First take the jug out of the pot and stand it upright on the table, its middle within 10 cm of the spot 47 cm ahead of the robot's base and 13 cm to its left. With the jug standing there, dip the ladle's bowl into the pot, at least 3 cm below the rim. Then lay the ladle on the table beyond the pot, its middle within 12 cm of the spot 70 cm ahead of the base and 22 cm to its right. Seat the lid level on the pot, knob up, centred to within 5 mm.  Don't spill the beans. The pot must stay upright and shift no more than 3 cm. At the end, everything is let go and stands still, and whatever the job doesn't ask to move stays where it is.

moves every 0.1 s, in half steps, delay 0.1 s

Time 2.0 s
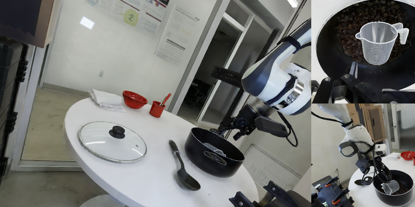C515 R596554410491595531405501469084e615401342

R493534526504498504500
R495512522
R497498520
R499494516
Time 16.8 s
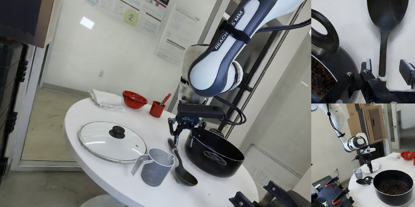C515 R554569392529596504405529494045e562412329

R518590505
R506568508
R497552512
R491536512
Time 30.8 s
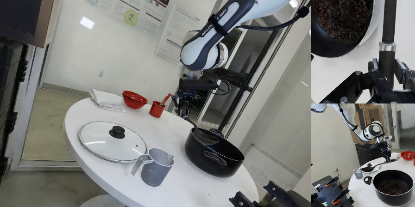C515 R554551433531594510410533473026e569416340

R547456518500416508490
R543458512505416514490
R532472502517428527490
R526484495528440539490
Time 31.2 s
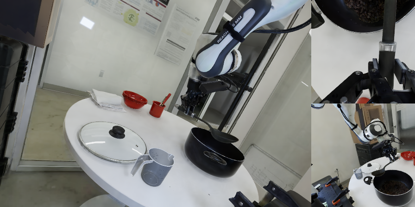C515 R560548441522594525426533441026e575412342

R519496485536456548490
R517504479539466552490
R511502477534476546490
R507504484530482539490
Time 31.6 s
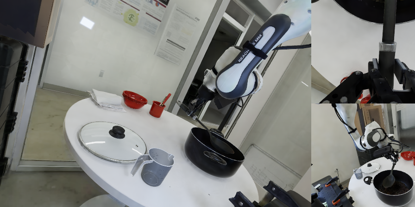C515 R562549443493590544433528431026e586411347

R503502490523486529490
R498500494519488521490
R498496494513490513490
R498492496508494508490
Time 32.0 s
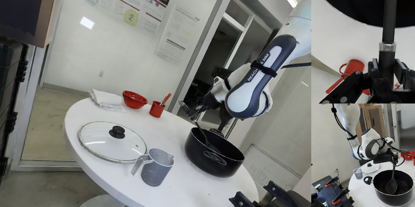C515 R563551442477582552433525431026e592416353

R500488498506494504490
R500486498504496500490
R502486498504496500490
R504486498
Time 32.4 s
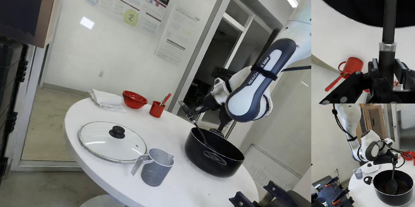C515 R562551442474581553433525430026e593417354

R506488498
R506490498
R506492496
R504494494
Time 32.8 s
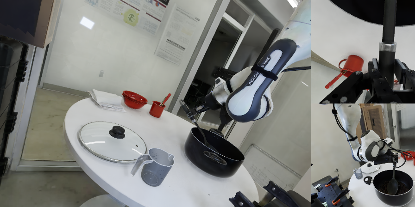C515 R563550442473580554434526430026e594417354

R502494494
R500496494
R500498496
hold
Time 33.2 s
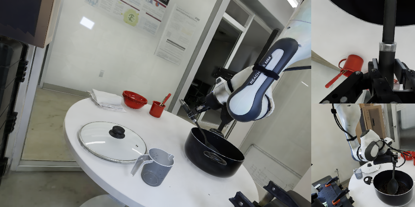C515 R563549441473580554434526429026e594416354

hold
hold
hold
hold
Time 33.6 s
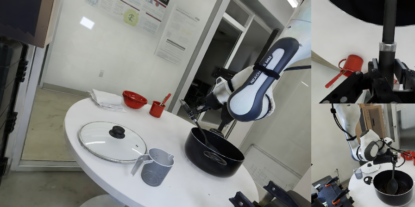C515 R563549441473580554434526430026e594416354

hold
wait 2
R496492504493496488490
R494482506487494477490
R485464517476486457490
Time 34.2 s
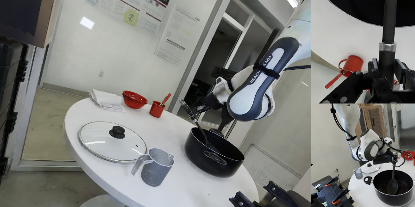C515 R563550441475581553435526429026e594415353

R473446527469480441490
R452446550473462439490
R437456571481446443490
R426486590490432456490
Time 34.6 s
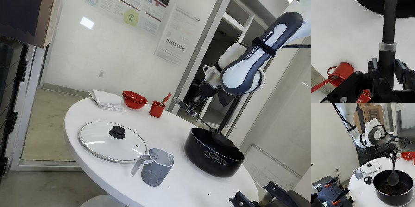C515 R557544443492592538453530417026e593409347

R423516606494424466490
R426558614497424474490
R426590620499426478490
R437636607499440482490
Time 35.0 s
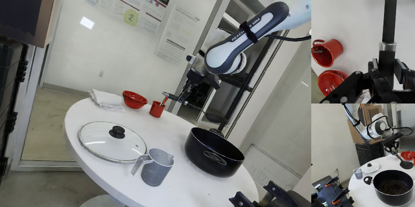C515 R544541453495595532493531405026e594414352

R449670593499454486490
R470686572500472492490
R487686557502486494490
R496654546504494496490
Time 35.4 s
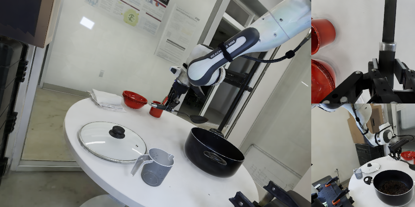C515 R537562460493596528517529406026e592433363

R496622542506498498490
R496586540510498498490
R498564538510498498490
R500548534510498498490
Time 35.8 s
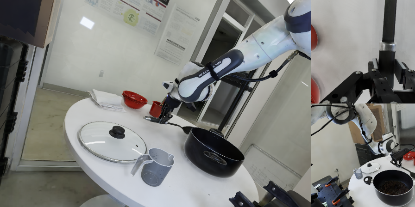C515 R536579462493596526519527406026e590448367

R502540532508500498490
R503530528508500498490
R505524526508500498490
R505520524508500498490
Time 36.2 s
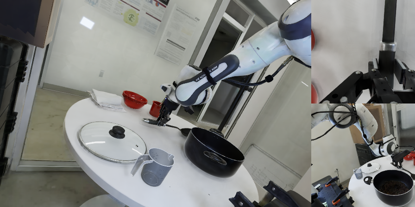C515 R535582463493596527519528406026e589452367

R505518522508500498490
R505518522508500498490
R505518520508500498490
R505516518506500498525
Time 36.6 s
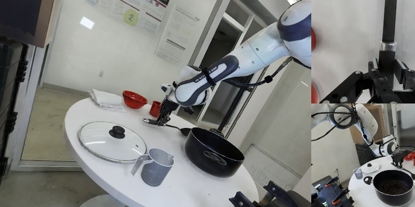C515 R536582464493596528520529406026e589453367

R503512512504502498525
R500508506502502500525
R500502502500502500516
R500500500500502500507
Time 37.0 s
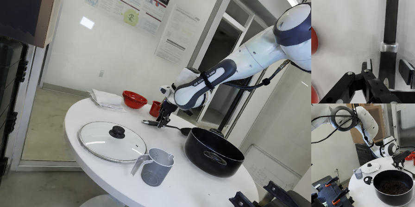C515 R536584466494595530521531407047e588456367

hold
hold
R502498496
R502498496
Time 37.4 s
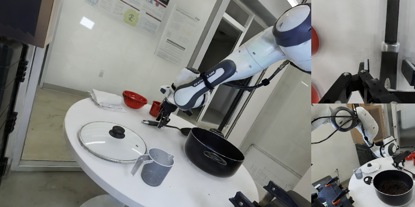C515 R536585466494595530520531407051e588456367

R502498496
R502498496
R502498496
R502498496
R502498496
R502498496
R502498496
R502498496
R502498496
R502498496
R502498496
R502498496
R502498498
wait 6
R501478490
R501454482
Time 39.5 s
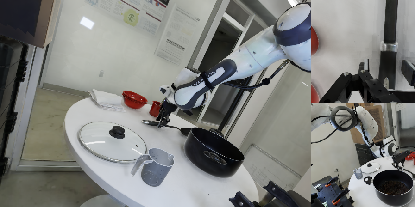C515 R536584466494595530520531407051e588455367

R487424449496500500500
R474400421492500498500
R446408379486500499521
R424424348480500497521
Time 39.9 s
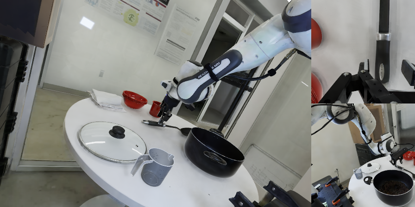C515 R534575461494596529519530406052e587446365

R411444326476498495517
R405456321474500495508
R403460323474500495500
R403462329474500495500
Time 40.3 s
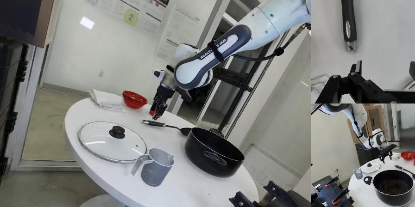C515 R520567437497598519520519404072e583431359

R404460335474500497500
R402460339474502497500
R409464352478502499500
R415470366482500499500
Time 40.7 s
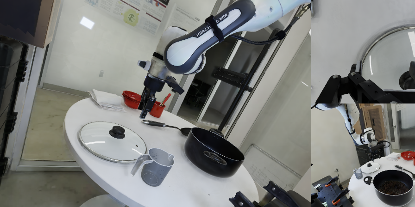C515 R503562409500600505521505402072e577424352

R433478393488500501500
R446486417492500500500
R466490452
R479492477
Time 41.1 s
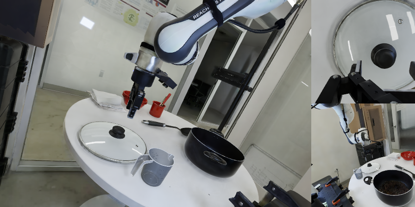C515 R495560395502600501521501402072e573421348

R486492495
R488490501
R488492503
R490494502
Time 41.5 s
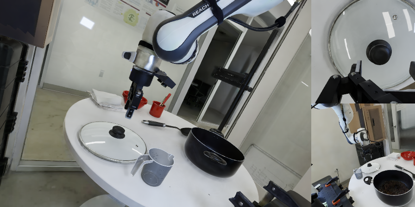C515 R494560393501600500520500402072e572420347

R492496502
R494500502
R496500504
R496502504
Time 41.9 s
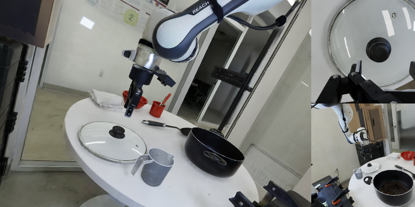C515 R494559393501600500520500402072e572420347

R496504504
R496504502
R496506500
R498506500
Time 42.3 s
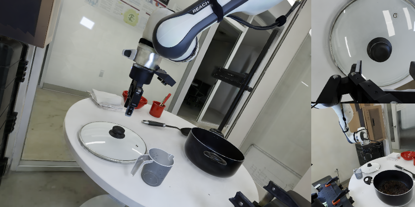C515 R494558393501600500521500402072e573420347

R498506500
R498506500
R498504500
hold
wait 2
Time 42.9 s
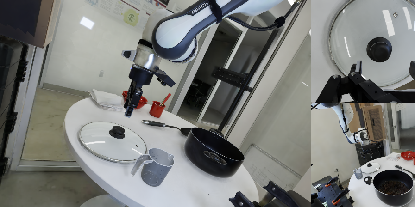C515 R493559393501600499521499402072e572421347

hold
R496530498
R494560494
R492584494
R490596499
R490586506506500502500
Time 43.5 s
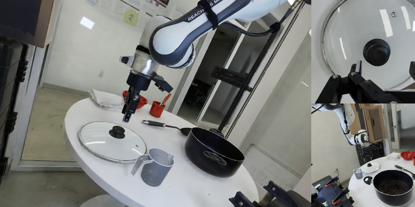C515 R494566391501600497521497402072e571424349

R489570511508500502500
R489550515508500502500
R489534515510500501500
R491520514510500501500
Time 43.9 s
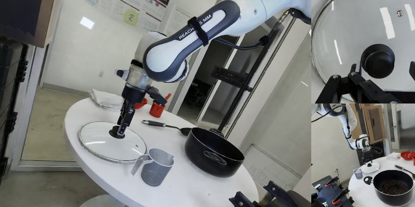C515 R493576391501600496521496402072e568432351

R493510512510500501500
R495506512508502502500
R495504510508502500500
R497504510508502500500
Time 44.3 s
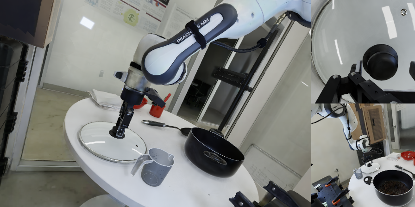C515 R493578391500600496521496402072e568433352

R496504508508502500500
R496504506508502500460
R496502504506500500460
R498500502502500500460
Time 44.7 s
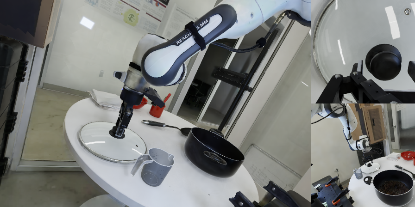C515 R492578392500600499521499402063e567433351

R500500502500500500460
R502500500500500500460
R504500500500500500460
R504500500500500500460
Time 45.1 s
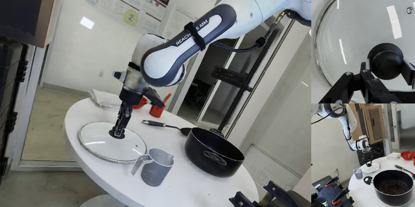C515 R492578392500600500521500402047e566433351

R504500500500500500460
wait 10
R502482500
R502464500
R502418498
R500374498
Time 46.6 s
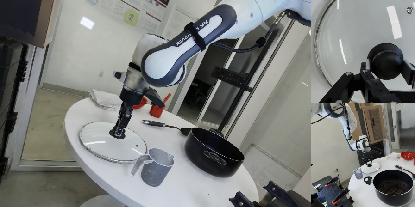C515 R492578393500600500520500402047e567432351

R508324498
R520290493
R558300495
R594322497496496496490
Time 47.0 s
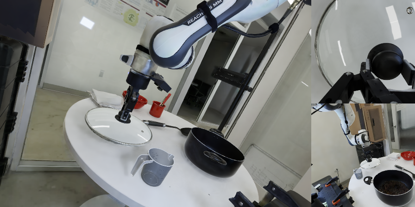C515 R492560396498600502519502402047e572422348

R640374505494496496490
R671416511494496496490
R687448515494496496490
R687462517494494500490
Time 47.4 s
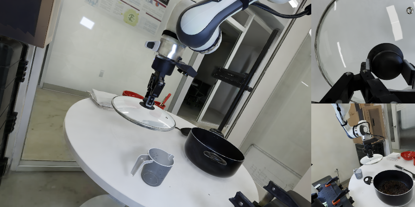C515 R512545401500600502518501402047e585408343

R675464519496494502490
R669462524498494504490
R666460528500494504490
R664460530502494504490
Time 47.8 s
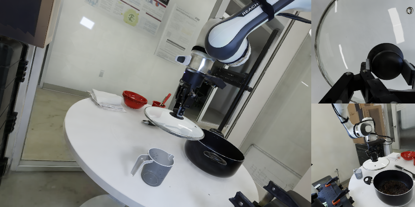C515 R541545407502600499518499402046e597402342

R664460534502494504490
R664462536502494504490
R658466538502494504490
R654472540502494504490
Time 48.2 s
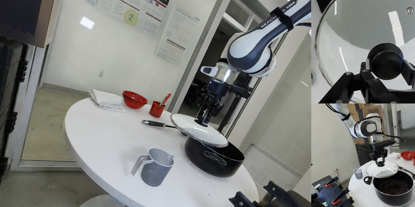C515 R569545413501600499518499402046e607399340

R624484534502494504490
R598496529502494504490
R559502521502494504490
R531506518502494504490
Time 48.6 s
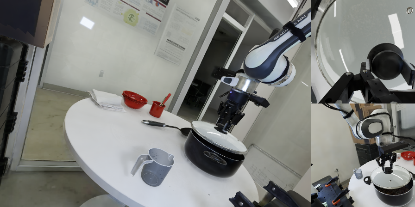C515 R592546417502600499518499402046e615399339

R507500516502494504490
R493494516502494504490
R487486517502494504490
R487480517502494504490
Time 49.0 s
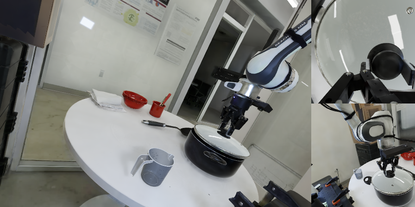C515 R596549417501600499518499402046e616400341

R487480519502494502490
R487480519502494502490
R487480517
R489482511
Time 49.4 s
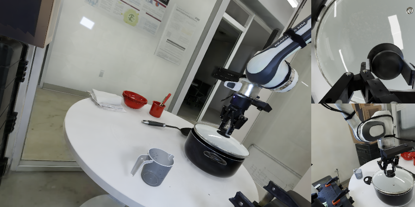C515 R596548419501600500520500402046e616400341

R492488504
R498492498
R502494494
R504496492
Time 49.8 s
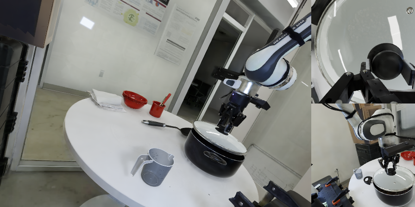C515 R594547421500600501521501402046e616400341

R504498492
R502498494
R502500496
hold
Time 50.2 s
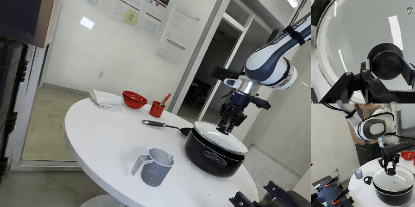C515 R595546420500600500521500402046e616399340

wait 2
R500506494
R500512492
R500520492
R500524494
R500530498
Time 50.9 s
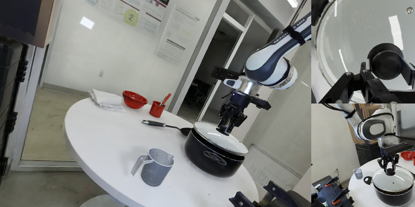C515 R594547419500600499521499402046e616399340

R500534502
R500534504
R500534508
R500528510
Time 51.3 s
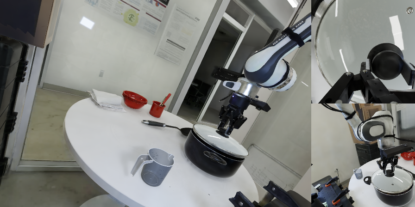C515 R594549417500600497521497402046e616400341

R501522514
R501520514506502502490
R499518514506502502490
R499518514
R501518514
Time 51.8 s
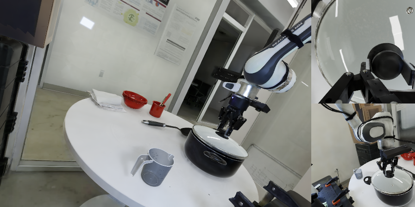C515 R594550417500600498521498402046e616401342

R500516510
R500512508
R500506506
R498500506
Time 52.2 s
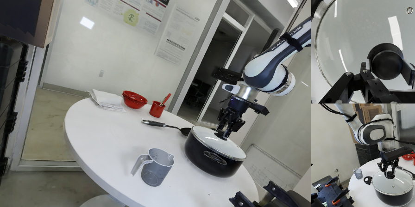C515 R595552418499600500521500402046e616402343

R500498504
R500496504500500498538
R500498502500500498538
R500498500500500500538
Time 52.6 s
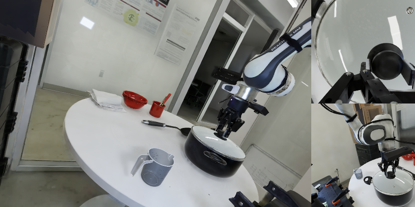C515 R595552419500600500520500402050e616402344

R500500494498500500529
R503488488496500500520
R503474488496500500511
R503434486
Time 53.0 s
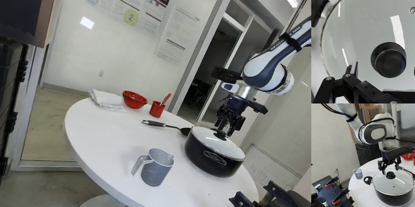C515 R594551421500600501520501402083e616402343

R501400484
R501376482
R503366478
R505386474496496500500
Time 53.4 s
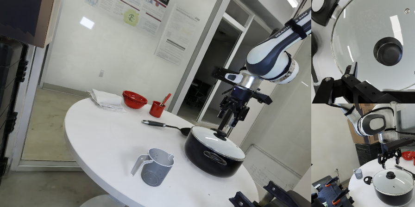C515 R594539422500600502518502402084e615397337

R506408470496494500500
R504448468494494502500
R504478468494496504500
R504498470494496504500
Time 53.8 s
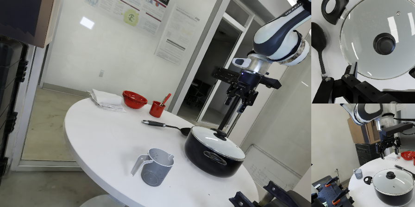C515 R594524423502600503519502402084e613391327

R505506472494496504500
R503506474494496504500
R501504478494496504500
R503500482496496502500
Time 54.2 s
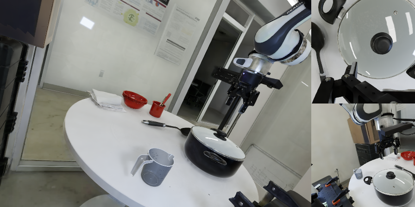C515 R594525421501600501519501402084e613390326

R503498488
R502496492
R500496496
hold
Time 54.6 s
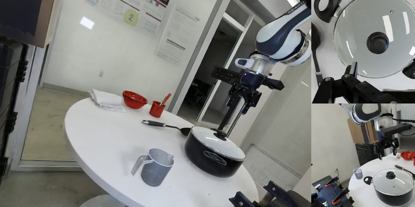C515 R595525419500600500521500402084e613390325

hold
hold
hold
hold
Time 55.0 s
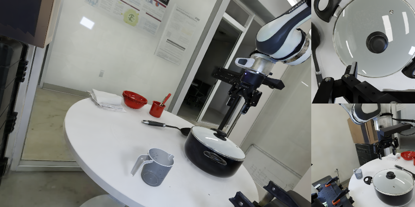C515 R595524419500600500521500402084e613390325

hold
hold
hold
hold
